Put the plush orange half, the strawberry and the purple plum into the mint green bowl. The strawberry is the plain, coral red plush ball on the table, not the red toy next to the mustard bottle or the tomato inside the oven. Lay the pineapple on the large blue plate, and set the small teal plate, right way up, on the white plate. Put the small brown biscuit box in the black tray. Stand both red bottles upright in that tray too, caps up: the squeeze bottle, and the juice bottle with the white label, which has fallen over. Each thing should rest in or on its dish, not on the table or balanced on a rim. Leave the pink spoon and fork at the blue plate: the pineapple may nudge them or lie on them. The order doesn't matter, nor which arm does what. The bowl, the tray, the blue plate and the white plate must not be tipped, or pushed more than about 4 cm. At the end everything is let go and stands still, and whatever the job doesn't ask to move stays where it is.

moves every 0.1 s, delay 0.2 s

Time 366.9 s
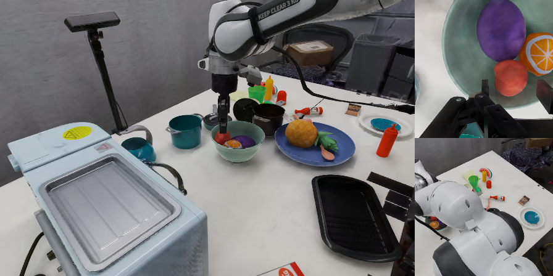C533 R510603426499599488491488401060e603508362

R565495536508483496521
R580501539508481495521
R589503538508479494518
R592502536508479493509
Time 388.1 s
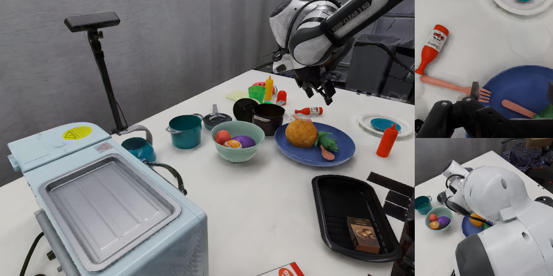C533 R594596454554583514538491408080e621487357

R503528571502515505500
R499528560502512504500
R495527545502508503500
R491526536502505503500
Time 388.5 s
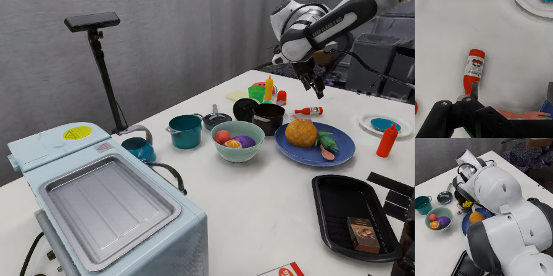C533 R599601480551585511520501402080e619506372

R491524522501502502500
R493523512e493539508
R496518505
R498512502
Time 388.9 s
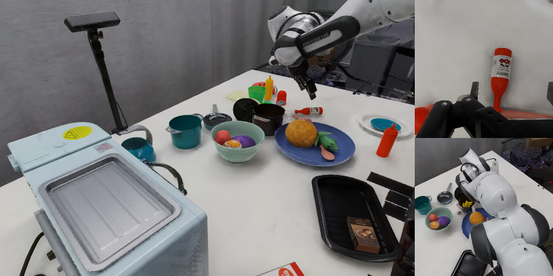C533 R598606490549586513516505401080e618520378

R497508501
R497507500
R498507499497499500500
R498508498497499500500
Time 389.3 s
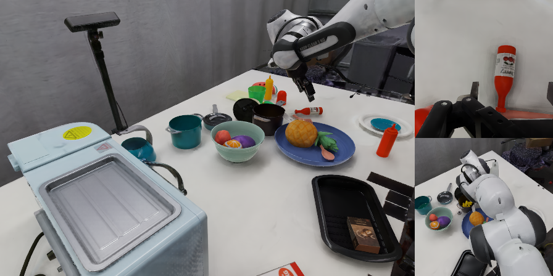C533 R597608492549586513515506401080e617524378

R499507498497498499500
R499503499498498499500
hold
R500498501
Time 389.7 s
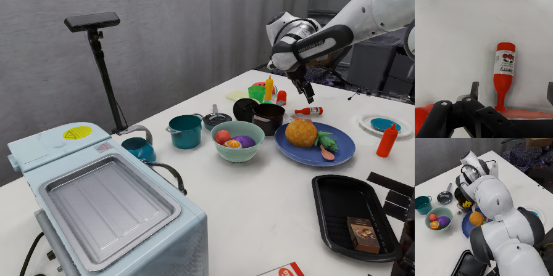C533 R597610491549586512515505401080e617526379

R501497501
hold
hold
hold
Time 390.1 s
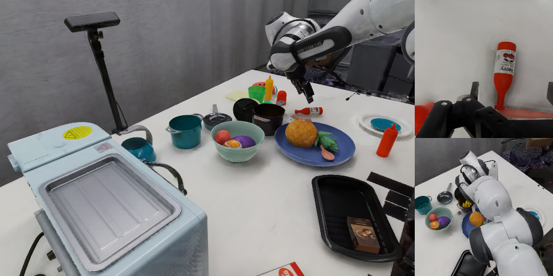C533 R596610492549586512516504401080e616527379

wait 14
R500507503502504504500
R501514506504508508500
R506524508504509508500
R511531508503508506500
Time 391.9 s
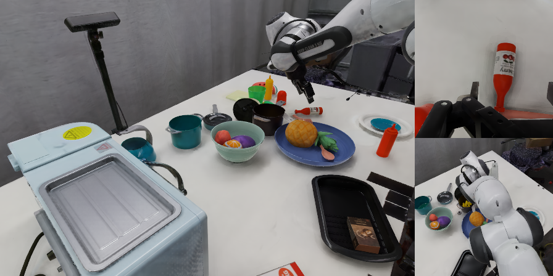C533 R597611492549587511515504401080e617527379

R512533507502505503500
R509534505502502502500
R505530504
R503524502
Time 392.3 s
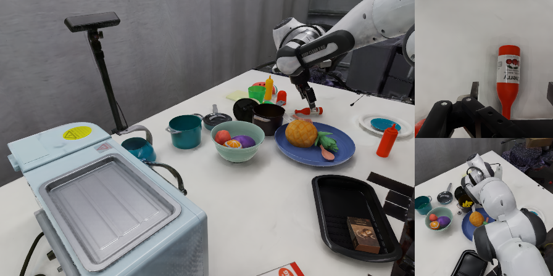C533 R601618493545589509509506401080e619529381

R502517502501502500500
R501511502e500509502
R501507502
R500505503
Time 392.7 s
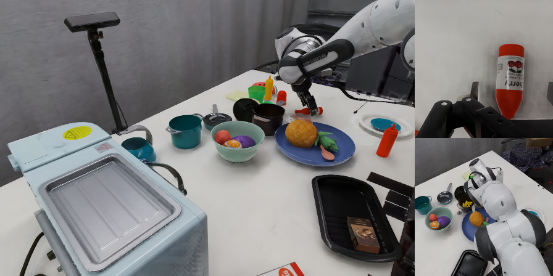C533 R603625493545589509509505401080e620531381

R500503503502502500460
R499503504502502500460
R499503504502502500460
R499503504502502500460
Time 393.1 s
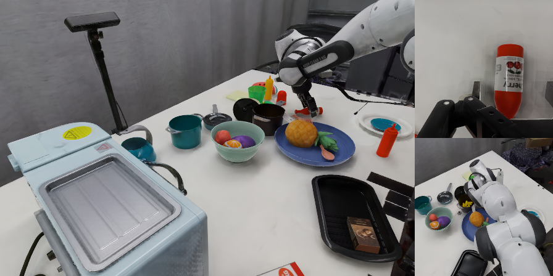C533 R603626492545589508509505401077e620532381

R499502504502502500460
R499502504502501500460
R499501504502501500462
R499501503501500500471
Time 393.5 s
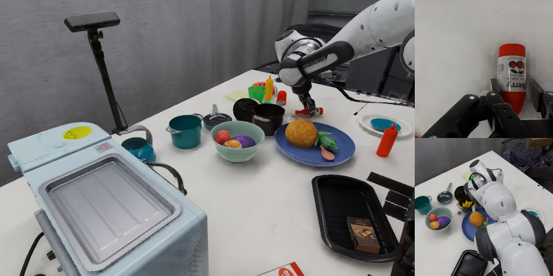C533 R603627492545589508508505400035e620532382

R500501503501500500472
R500501502500500500472
R501501501500500500472
hold
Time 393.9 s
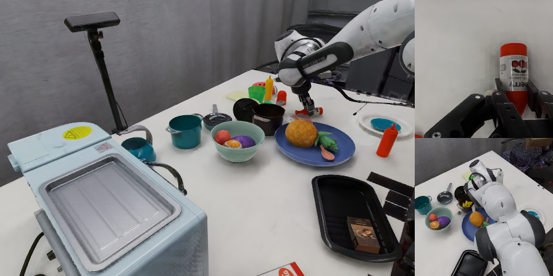C533 R603627493545589509507506400029e620533382

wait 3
R500491496499500499490
R499481494497500499490
R496472494
R493464495
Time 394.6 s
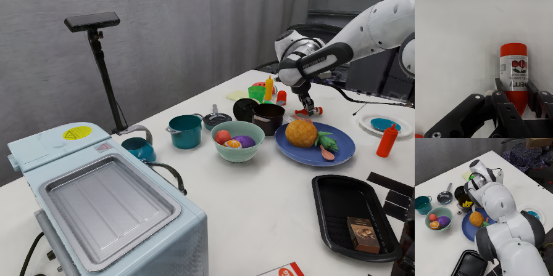C533 R603627494545589509507507400029e620534382

R490465497499499500490
R489469498500498500490
R492477496
R495484494
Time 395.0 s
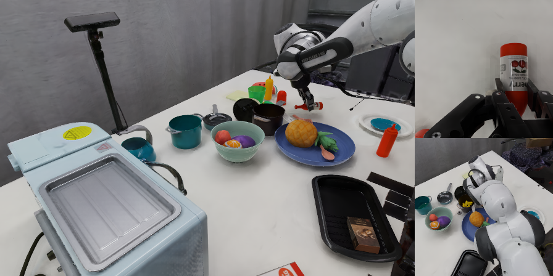C533 R602620494545589509506507400029e620533382

R497488493
R499489493
R499489493
R499489493
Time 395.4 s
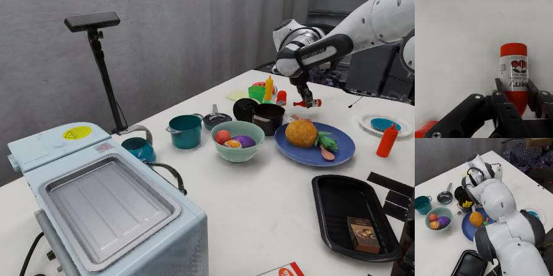C533 R600618495545589510506508401029e619532381

R499490493
R499492494
R500496495
R502499496
R502501498
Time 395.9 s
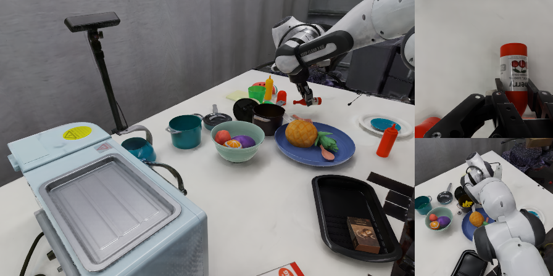C533 R600616494545589510507507401029e619530381

R502502500
hold
R500501502
R500500503
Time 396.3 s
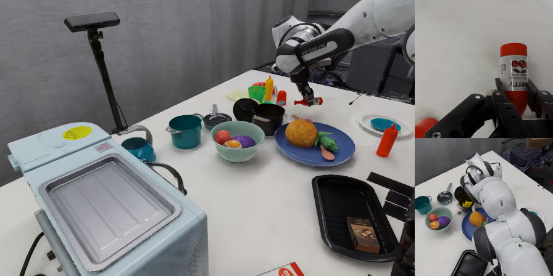C533 R600615493546589509508506400029e619528380

R499500503
R499500503
R499500503
R499500503
R500500502
R500500502
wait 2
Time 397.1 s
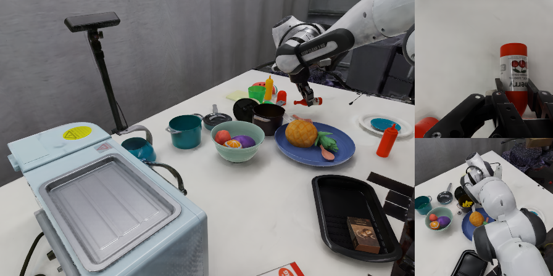C533 R600615493545589509508506400029e619528380

hold
R501487498499500500490
R502474495497500500490
R499465491495498501490
R497460485492496502490
R489464467486492507490
R483470450480489511490
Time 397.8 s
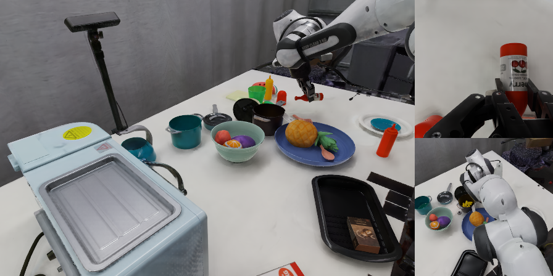C533 R600609493545589509509506401029e619525380

R478479428474484516490
R477483413469481519490
R479487402467478520490
R482488396466477520490
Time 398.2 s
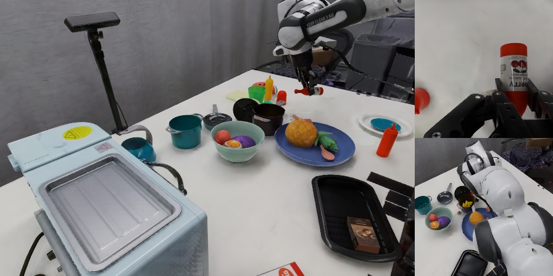C533 R596601486538593502519494402029e621516378

R485489392467476521490
R488489390467476521490
R491488390467477522490
R493487391468477522490
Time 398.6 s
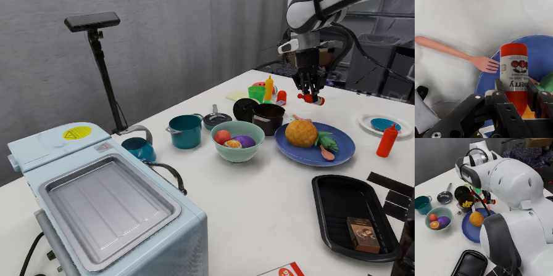C533 R588598457519595474547468418029e628500372

R493489394469478523490
R492491396471479524490
R489496400473481527490
R487500403475482529490
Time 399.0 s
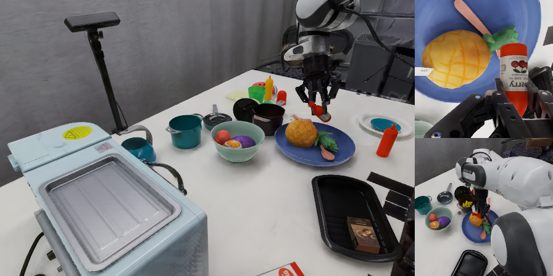C533 R584596428508585448572459444029e634491368

R486505405477484531490
R486509406478485532490
R487514411481487531490
R488517417483489530490
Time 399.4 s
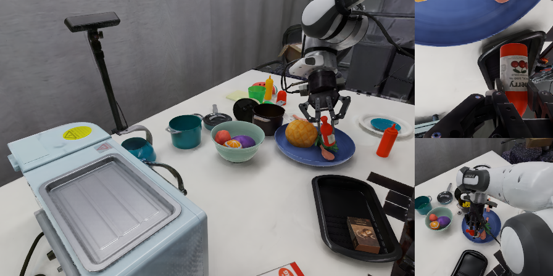C533 R580597404499572430588468466029e638488366

R491519430486492526490
R493519442489493522490
R497522461492495515490
R499524475495497509490
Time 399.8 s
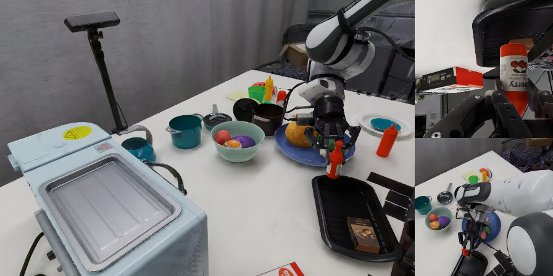C533 R577604376490554416598492484029e640487366

R498524488496499505490
R497523494497500503490
R497518497497500502490
R497514497496500502490e510518517
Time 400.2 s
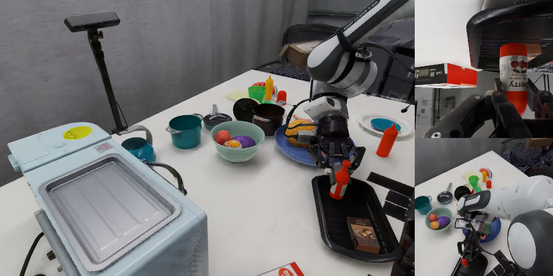C533 R577611368489549414599499487029e641490368

R498508499497500502490e510515514
R498505502
R498502503
R498500504
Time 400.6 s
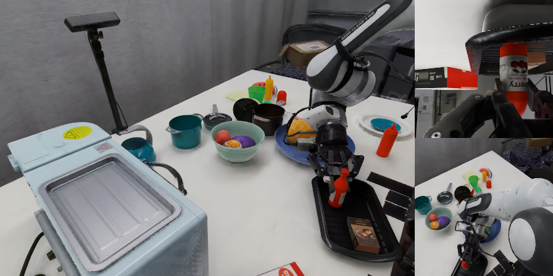C533 R577615366488547413599500486029e642493371

R498500503
R498500503
R498500503
R498501503
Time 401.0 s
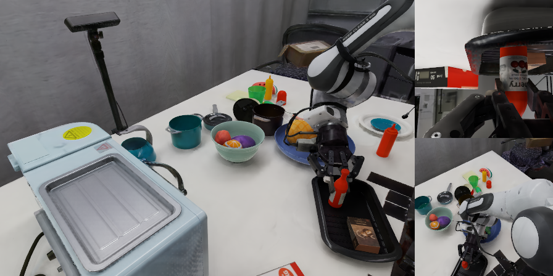C533 R577615366488547412599501486029e643494372

R499500502
hold
hold
R501498499
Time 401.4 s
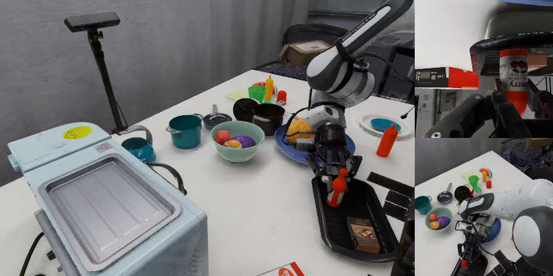C533 R576616367488547412599501487029e643495373

R501498498
R501498498
R501498499
R501498499500500499522
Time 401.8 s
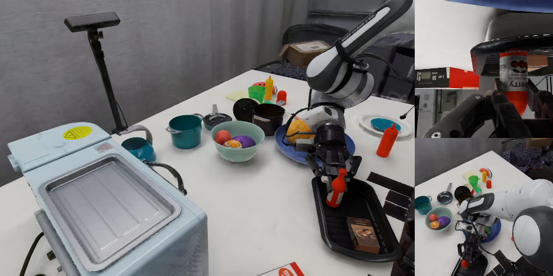C533 R576616367488546412599501486029e643495373

R501499500500500500522
R501499500500500500522
R501499500500500500514
R501500500500500500505
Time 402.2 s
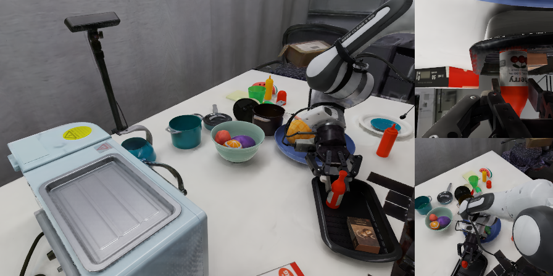C533 R576616367488546412599500486037e643495373

hold
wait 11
R501481505498500499500
R502463510497500499500
R505457516498500498500
